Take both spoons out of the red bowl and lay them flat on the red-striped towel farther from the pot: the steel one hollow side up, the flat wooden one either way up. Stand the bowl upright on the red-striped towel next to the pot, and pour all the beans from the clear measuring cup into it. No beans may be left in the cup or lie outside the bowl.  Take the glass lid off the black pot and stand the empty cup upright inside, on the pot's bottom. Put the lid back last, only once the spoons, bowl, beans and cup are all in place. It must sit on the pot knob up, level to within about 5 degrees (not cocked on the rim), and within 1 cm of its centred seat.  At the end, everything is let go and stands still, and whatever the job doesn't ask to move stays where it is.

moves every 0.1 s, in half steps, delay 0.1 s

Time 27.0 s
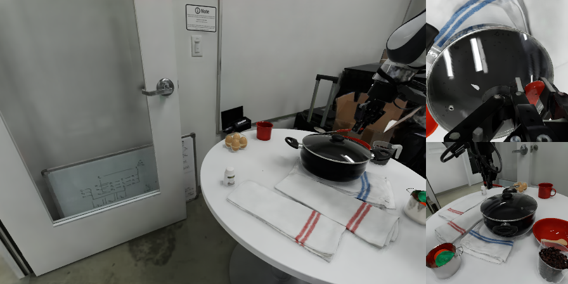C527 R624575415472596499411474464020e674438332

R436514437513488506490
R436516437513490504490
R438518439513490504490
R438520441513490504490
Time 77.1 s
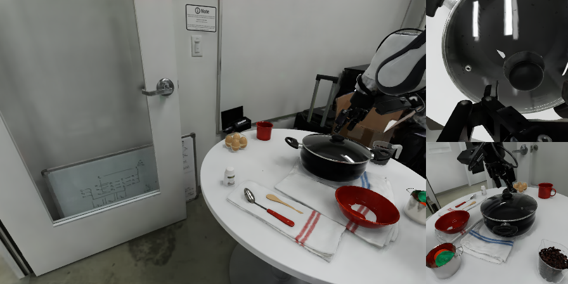C527 R625583432490597523409500458070e665446339

R493552517502500502495
R491542520
R491528520
R491516518505500503500
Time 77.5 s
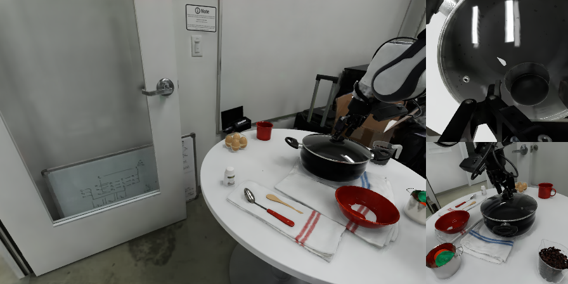C527 R625589432491597521409501458064e664449341

R491510518505500503500
R492508515505500503500
R494508513505500503460
R494510511505500503460
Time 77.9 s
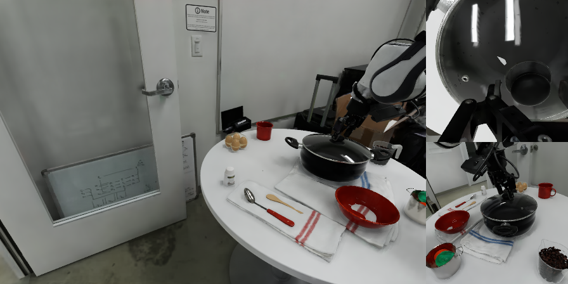C527 R624589433491597522409501458063e663450342

R495508509505500503460
R495508507503500504460
R499504504500500502460
R499504504500500502460
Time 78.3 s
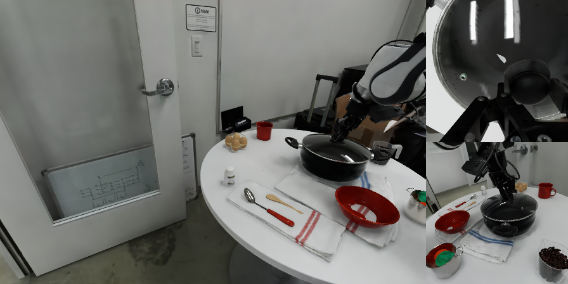C527 R624590434490597523409500458045e663451343

R499504504502500502460
R498504502
R498504502
R498504502
R498504502
R498486502
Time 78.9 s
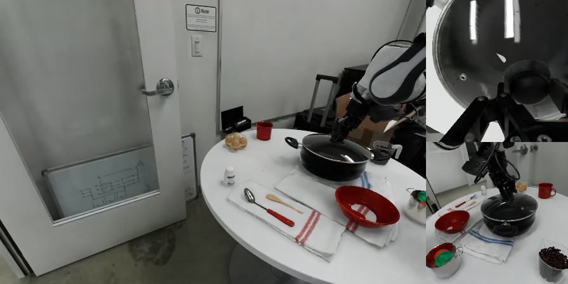C527 R624590434490597523409500458045e664451343

R498468502
R500442502
R500416502
R500416500
R500422498
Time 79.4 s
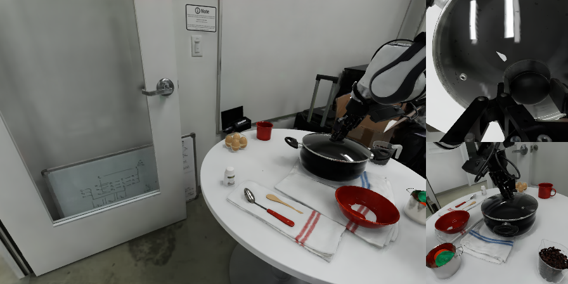C527 R624588434489597524409500458045e664450343

R503434495
R506450489
R510460484
R510462484
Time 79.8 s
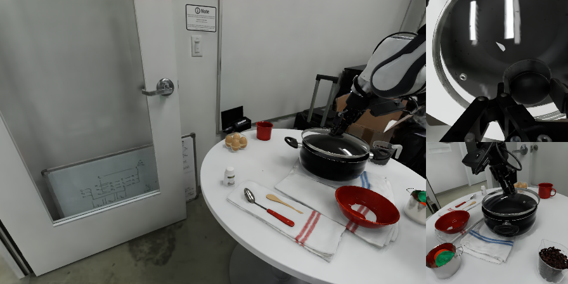C527 R623584436488596525409500458045e665448341

R508462487
R504466489
R501476492
R499488494
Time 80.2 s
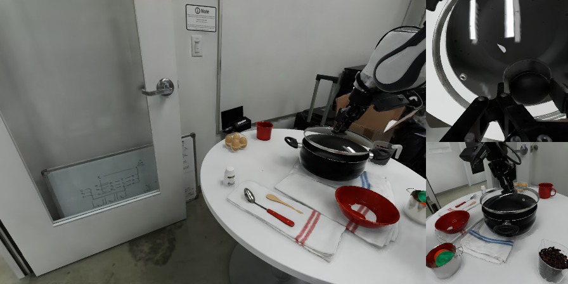C527 R624580434489597524409500458045e666446339

hold
R500508502
R501508506
R499506508
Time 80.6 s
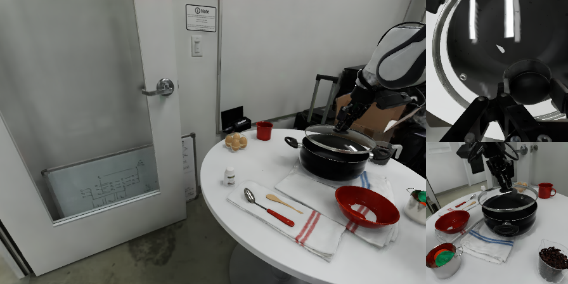C527 R624578433489597523409500458045e666444337

R497506509
R497506509
R495506509
R495506509
R495504509
R495502509
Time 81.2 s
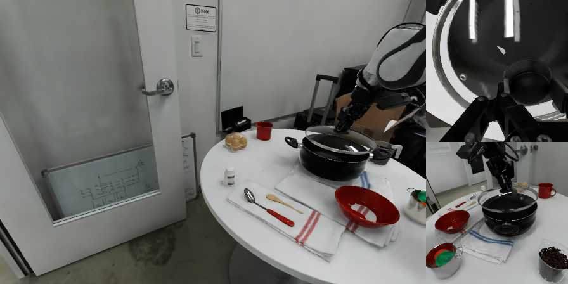C527 R624579433489597523409500458045e666444337

R497502509
R497500507
hold
hold
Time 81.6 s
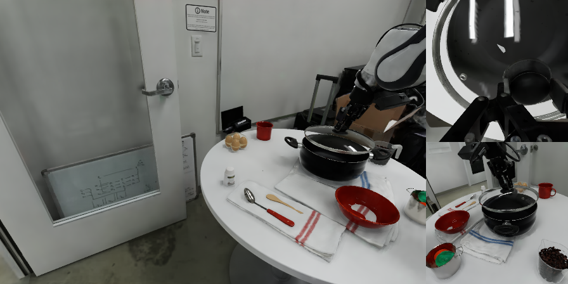C527 R624579434489597523409500458045e666445338

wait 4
R512500512
R522500527
R538498551498504500490
R551496567
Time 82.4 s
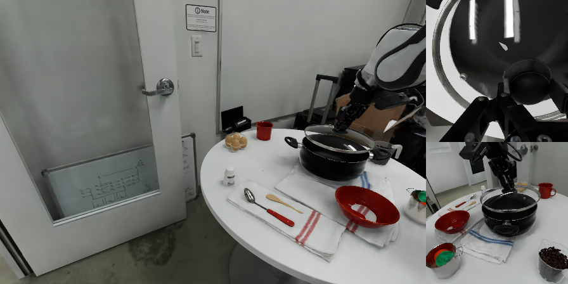C527 R625579436489596524409500459045e666445339

R554496575498502500490
R554496577496502499490
R550496575
R546496576494502501490
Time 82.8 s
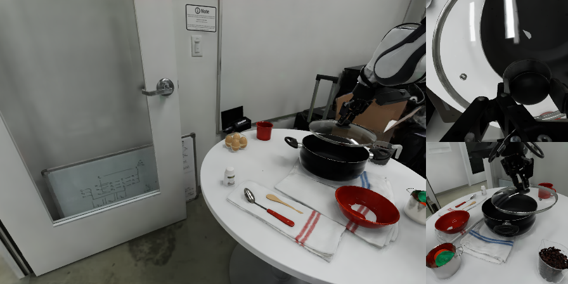C527 R634578447491596526407501463045e669448343

R544498578494502501490
R546500580494502503490
R544504578494502503490
R545508580494502503490
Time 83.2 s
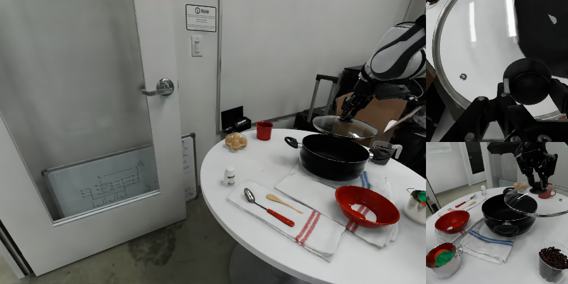C527 R643576459493596527406502466045e672452348

R543512581494502503490
R541516581494502503490
R539522581495504505490
R539530583495504505490
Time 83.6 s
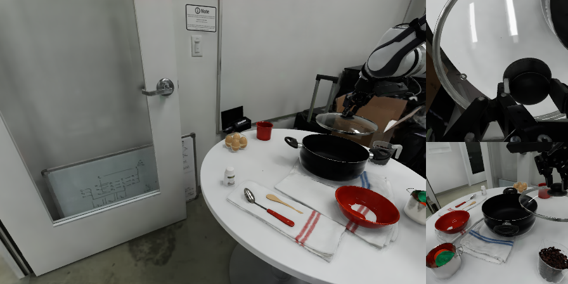C527 R652577470494596527405503470045e675458353

R537534581495506505490
R532550576494508503490
R527564573494510503490
R520570564494510503490
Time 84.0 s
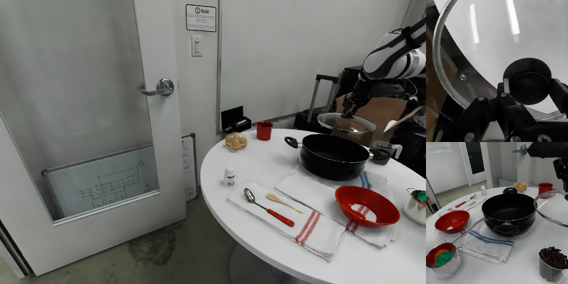C527 R659581481495596527403502474045e677467359

R507584549495512505490
R499594535497512505490
R493596523497512505490
R488594516497510505490
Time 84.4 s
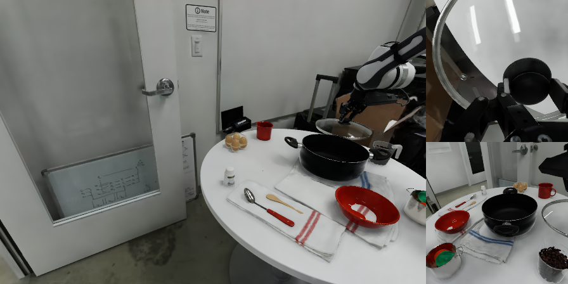C527 R662593487496596526402502479045e677480365

R488582514499510504490
R488568514501508504490
R488554512500506502490
R490542512
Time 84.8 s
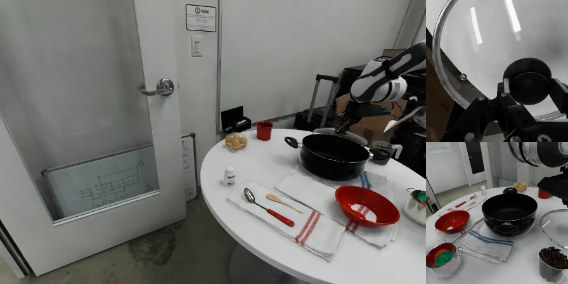C527 R661605487497597525402501482045e676490367

R489534510
R491528509
R493526507
R493524505
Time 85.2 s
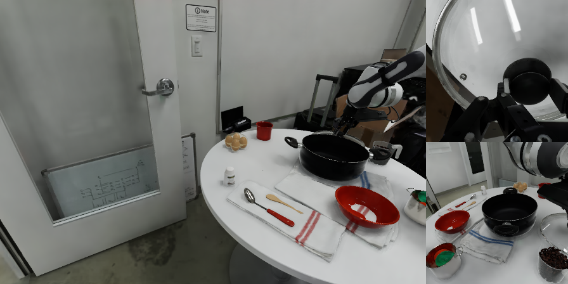C527 R661610488497597525401501483045e676495368

R495520505
R494520503
R494520503
R494516503
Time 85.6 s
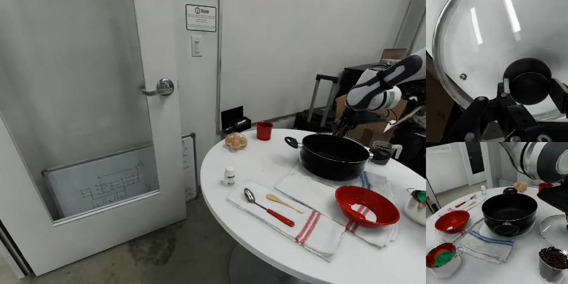C527 R661613488497597525401501483045e676497368

R494512503
R494506503
R496504503
R496504501500504502521
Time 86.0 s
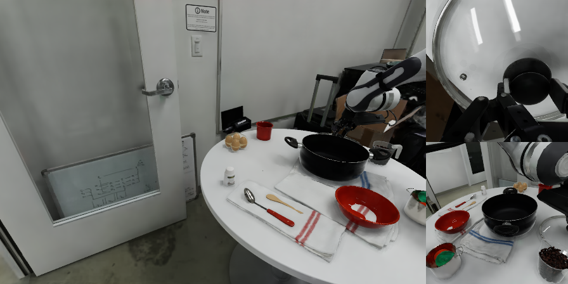C527 R660614489497597525401501483045e676498368

R496504501500502502521
R496504501500502502521
R497506496498500500515
R501514492496500501506
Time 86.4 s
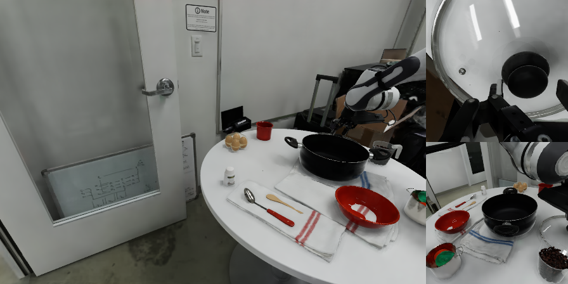C527 R660612490496596527401500484063e675499368

R504516489
R504514489
R503508491
R501502496
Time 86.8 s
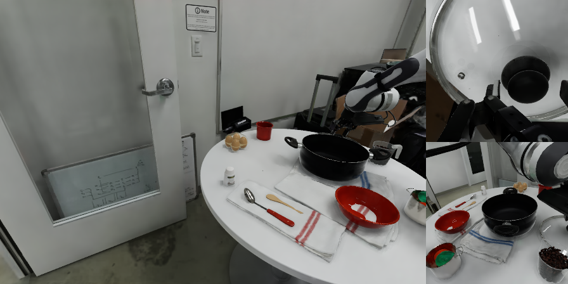C527 R660614489496596526401500485066e675499368

hold
hold
hold
hold
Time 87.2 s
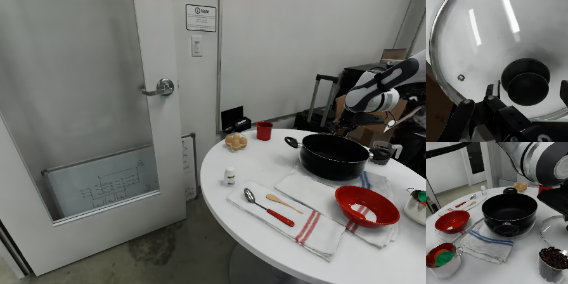C527 R660614489496597525401500485066e675500368

hold
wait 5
R499482494
R500464490498496498500
R505442479493490495500
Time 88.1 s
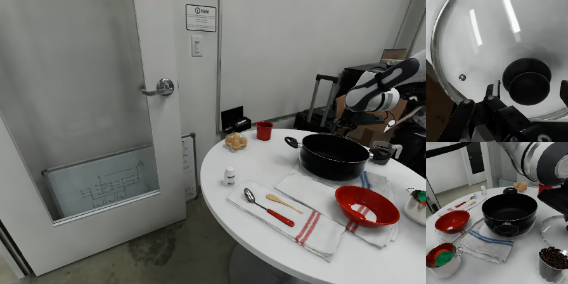C527 R660614489496597525401500485066e676499368

R511424466487484494500
R521416452478476489492
R532414445472470486492
R543422439469466482487
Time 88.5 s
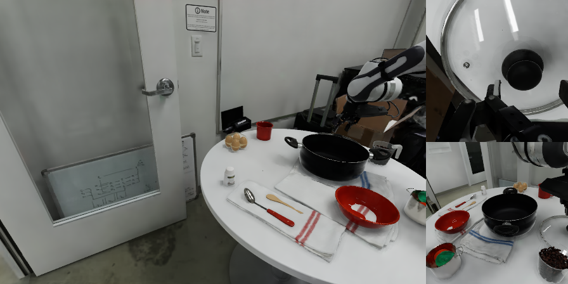C527 R661605487496598519403501477061e676493368

R549432438469464480494
R555446437469462480488
R557454437469462480493
R560464442469462480487
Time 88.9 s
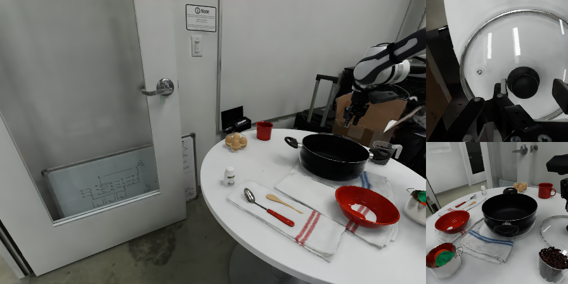C527 R667595479502600502409502460050e678485367

R561468446469462480491
R564476452471462480489
R564484454471460480495
R564494458473460480494
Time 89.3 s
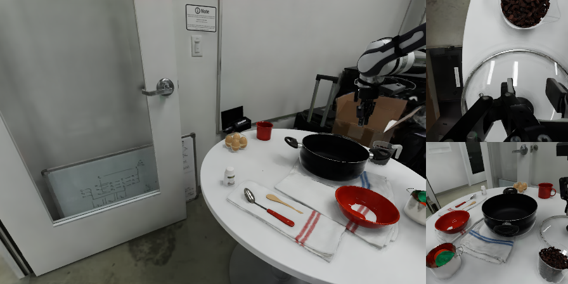C527 R674590470510599486418500443036e679484366

R563502462473462480500
R562516466472462478500
R557526473475464480500
R543528487481472483500
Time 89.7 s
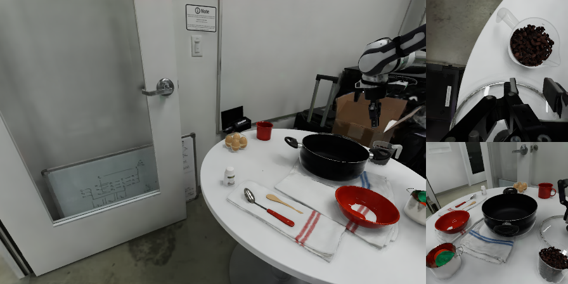C527 R682589462521594473430495429032e680485367

R536532497488478486500
R531530501492482487500
R527528502494484487500
R525524502496486486500
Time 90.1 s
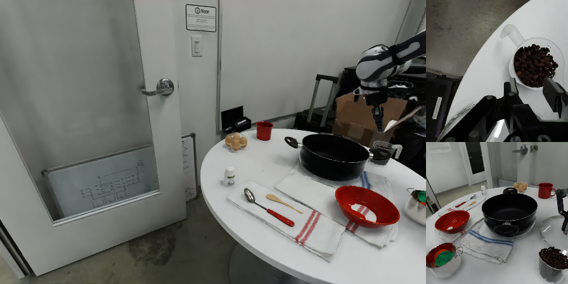C527 R687593459527591468438491422032e680490368

R521518505498488488500
R519518505499490490500
R517516506500492490500
R517518506500494490500
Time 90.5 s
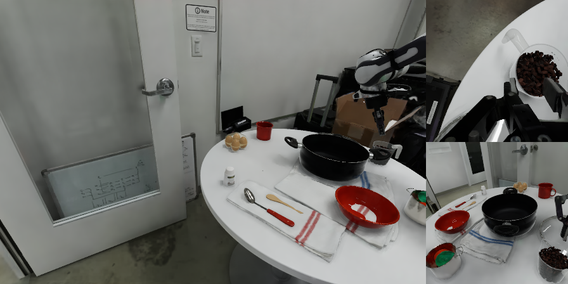C527 R688596457530589466441489420032e680493368

R517518506500494490500
R515514508502494490500
R514510510503494491500
R512506510503496491500
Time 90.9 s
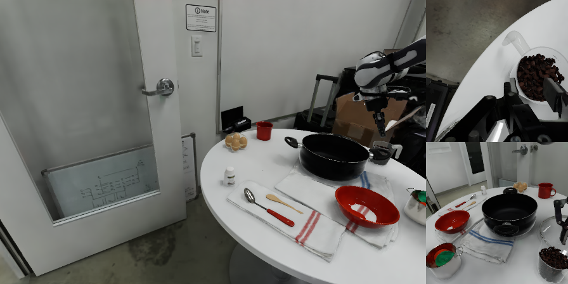C527 R689598457531589465442488420032e680494368

R510504513503496491500
R510504513505496491500
R510504513503496491500
R507506509503496493500
R503506508503498495500
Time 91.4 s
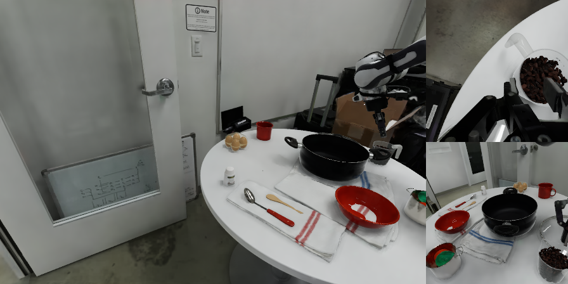C527 R690598457533588466443490419032e679495368

R501504506
R501502506
R501500506
hold
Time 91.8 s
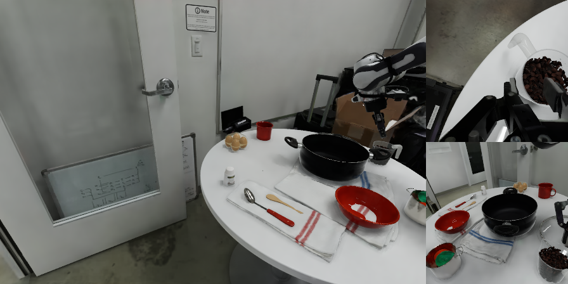C527 R691598458535588467444491418032e679496368

hold
hold
hold
hold
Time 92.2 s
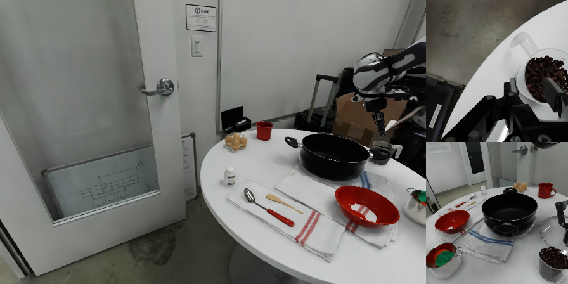C527 R691598458535588467444492418032e679496368

hold
R505514493
R512528488
R520544483500500500495
R523550478498500500495
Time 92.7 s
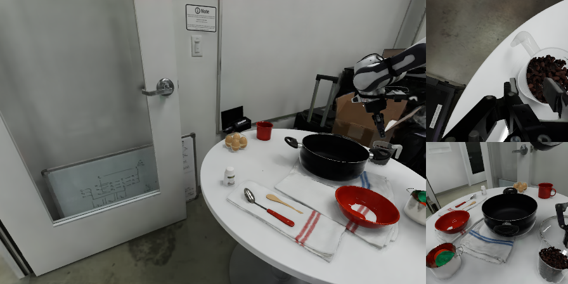C527 R691600458535588468443492418032e679496369

R519538481
R516526483
R510516488
R507508491
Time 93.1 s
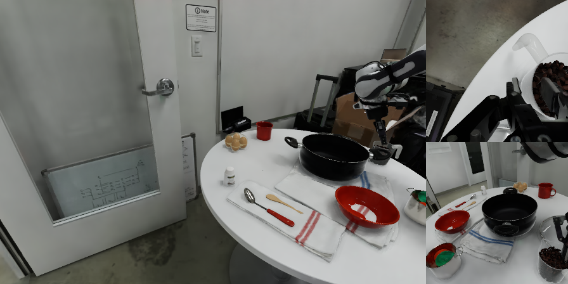C527 R694606456535588467443492418027e680497369

R505502493
R503500493
R503498495
R503498495500500500473
